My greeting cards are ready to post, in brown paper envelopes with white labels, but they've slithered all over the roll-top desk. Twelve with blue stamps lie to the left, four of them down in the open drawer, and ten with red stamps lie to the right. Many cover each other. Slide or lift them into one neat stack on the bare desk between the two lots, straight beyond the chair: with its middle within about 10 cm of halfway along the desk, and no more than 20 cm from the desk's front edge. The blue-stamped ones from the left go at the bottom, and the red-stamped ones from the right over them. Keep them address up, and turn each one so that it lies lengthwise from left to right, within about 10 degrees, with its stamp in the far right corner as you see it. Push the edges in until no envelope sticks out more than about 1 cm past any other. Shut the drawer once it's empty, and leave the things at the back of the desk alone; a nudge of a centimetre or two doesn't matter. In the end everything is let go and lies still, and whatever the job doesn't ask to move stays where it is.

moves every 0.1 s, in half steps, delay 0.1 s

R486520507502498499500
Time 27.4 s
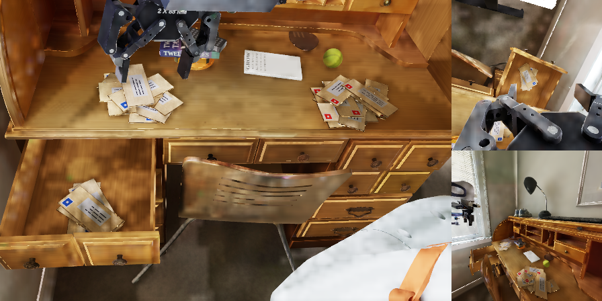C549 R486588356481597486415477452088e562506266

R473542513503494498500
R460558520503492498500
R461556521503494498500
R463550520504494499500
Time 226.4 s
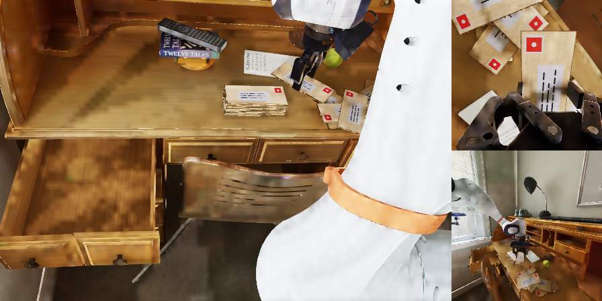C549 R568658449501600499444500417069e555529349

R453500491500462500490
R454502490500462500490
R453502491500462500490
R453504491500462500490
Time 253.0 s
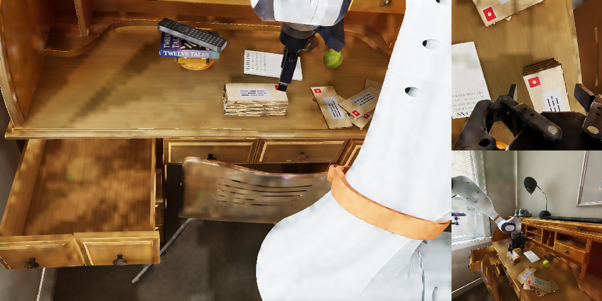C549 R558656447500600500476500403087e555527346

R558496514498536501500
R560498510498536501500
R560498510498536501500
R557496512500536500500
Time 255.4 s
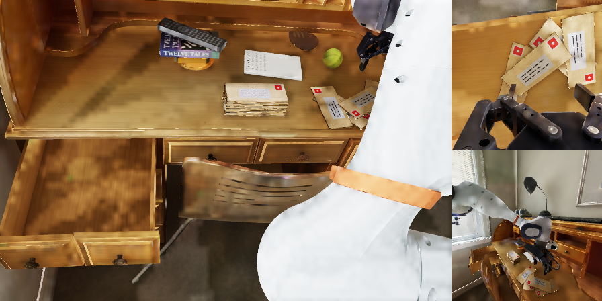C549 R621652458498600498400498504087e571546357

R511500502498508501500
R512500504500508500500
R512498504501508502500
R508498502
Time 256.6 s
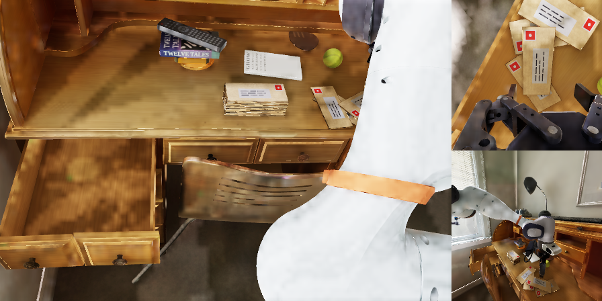C549 R625652458497600498438500578087e570550360

hold
hold
hold
hold
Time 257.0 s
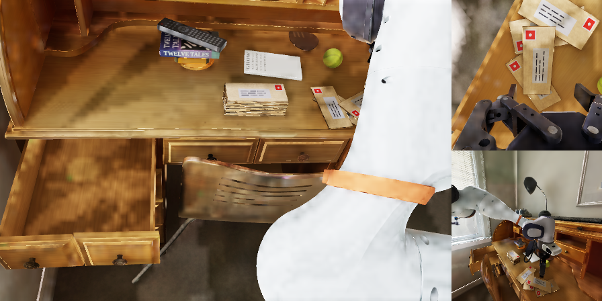C549 R625652458497600498438499578087e570549360

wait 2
R496522498
R491544494
R489562495
R491564497
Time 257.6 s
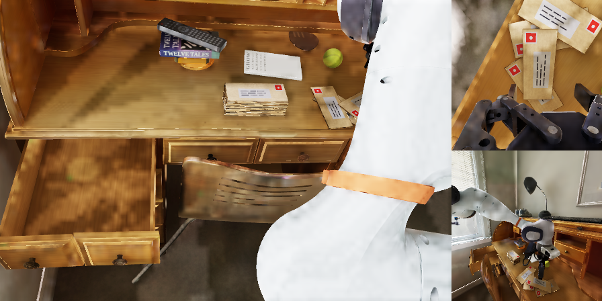C549 R623657457497600498438499578087e569550360

R493558497
R495554496
R496548498
R497542499
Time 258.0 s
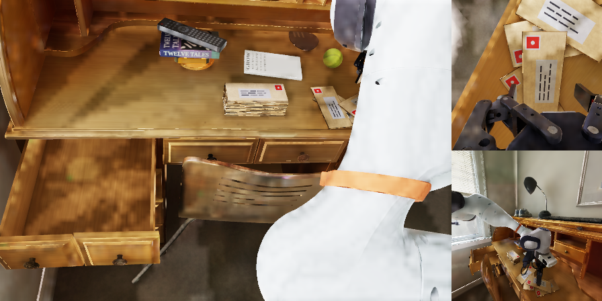C549 R622669456497600498438500578087e569555362

R499532503
R501528504
R501518504
R499514503
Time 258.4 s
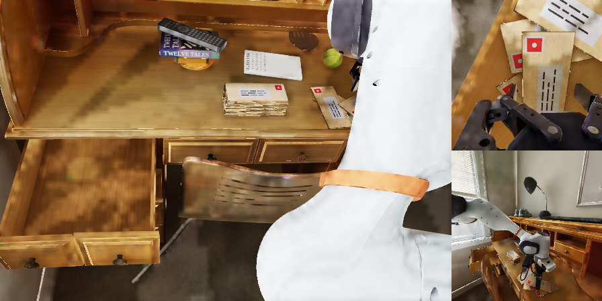C549 R621676456497600498438500578087e569558363

R499506503501500502495
R499502503501500502495
R502502503500500500460
R501502502500500500460
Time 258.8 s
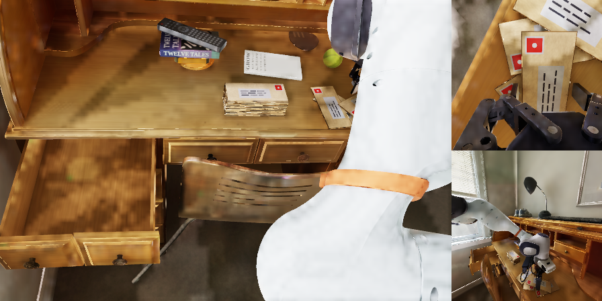C549 R621677456497600499438499578081e569559363

R499502503500500500461
R501502502500500500470
R501492502500500500471
R501482502500500500471
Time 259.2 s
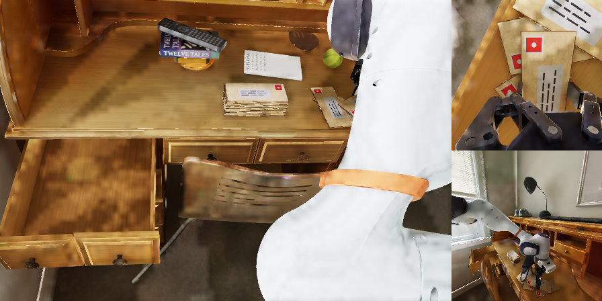C549 R621677456497600499438499578069e569558363

R497462499
R495448496
R487440492499500498490
R480440492499500496490
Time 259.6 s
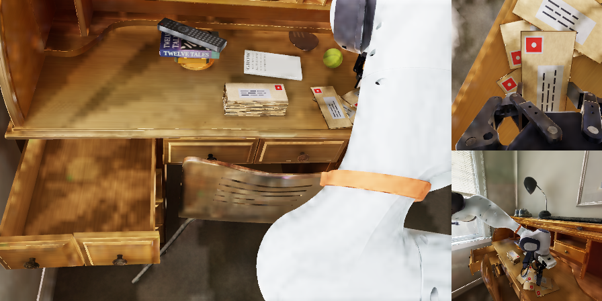C549 R620667456497600499438498578069e568553361

R476448492
R478454493499502496490
R492478491
R498494494
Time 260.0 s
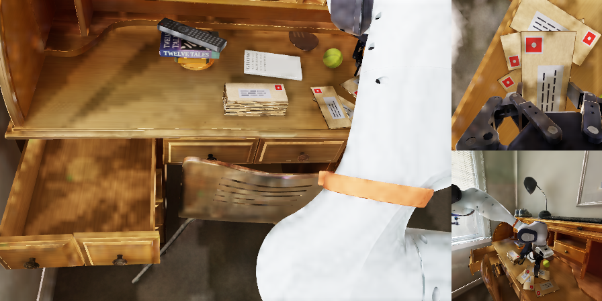C549 R616659456499600499438500578069e565547359

R502502496
hold
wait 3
R500500500500452500490
R499500498500406500490
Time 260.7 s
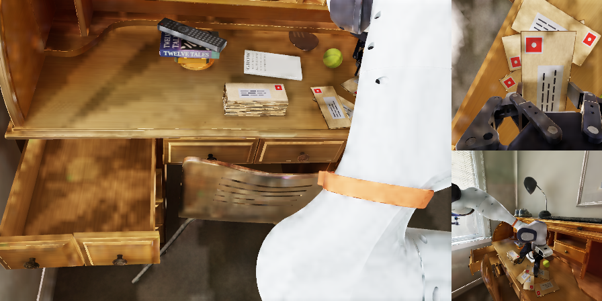C549 R616658455500600499432501573069e565546359

R500500500501394502490
R505500497501394502490
R478500496501426502490
R454500492501456502490
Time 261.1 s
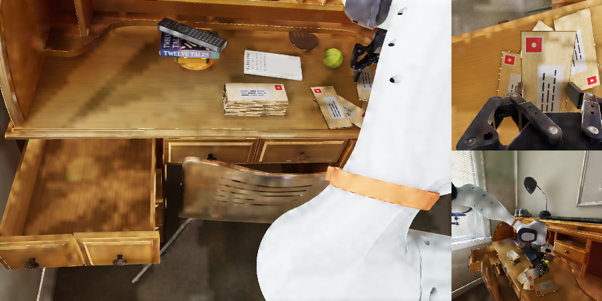C549 R616658456500600499400500508069e568544357

R437498489500464500490
R439496488500464500490
R448498487500464500490
R449498489502462499490
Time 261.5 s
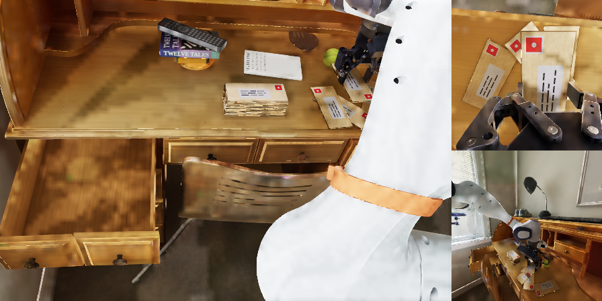C549 R604658454500600499402500479069e565539355

R444498489500462500490
R442498489501464502490
R446498488501464502490
R448498487500464500490
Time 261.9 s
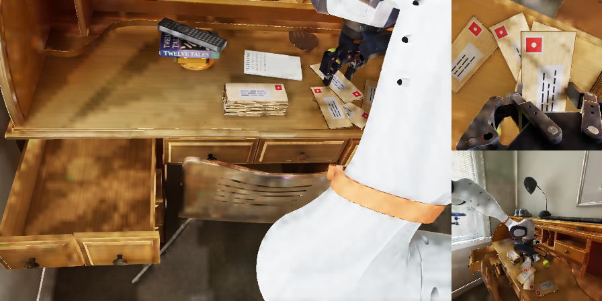C549 R591657452500600499414500450069e562534352

R444498489500464500490
R444498492500462500490
R446500488500462500490
R446498488500464500490
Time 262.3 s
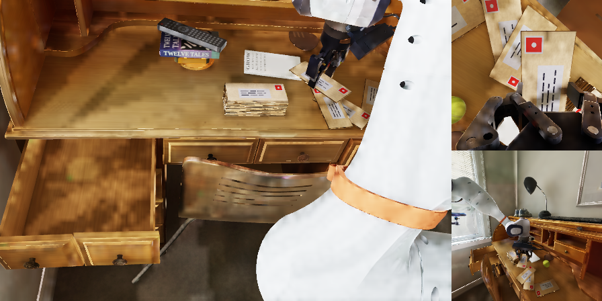C549 R579657450501600499431499427069e559531349

R444498489503464501490
R444498489501464502490
R446500488500464500490
R447498490500462500490
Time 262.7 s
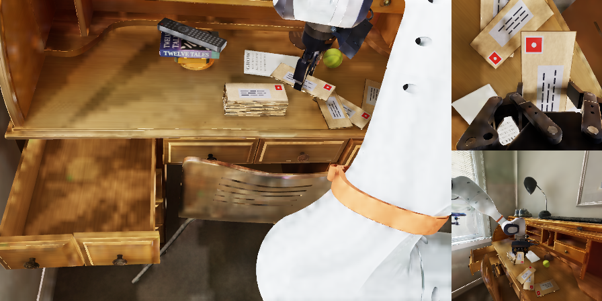C549 R568657449500600499451500413069e557528348

R444498489500462500490
R446500488500464500490
R447504490500464500490
R444504489500464500490
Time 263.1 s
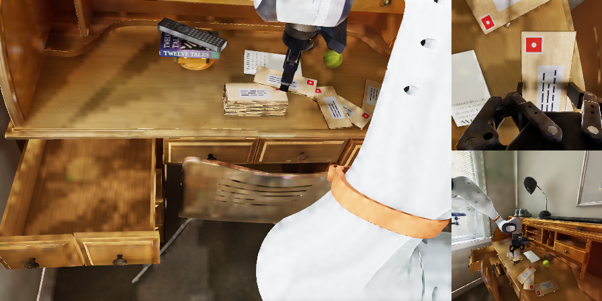C549 R555657446501600499481499402069e555527346

R447506490500464500490
R453506491500466500490
R469506494501480502490
R479510495501488502490
